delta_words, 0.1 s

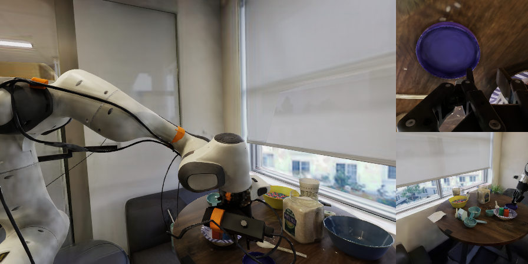R 121 376 549, 14 95 27, -88 0 47, 35. Camera 439, 0 7 100, 100 3 0

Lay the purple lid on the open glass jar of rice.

R down 3 tipaway 0 close 1
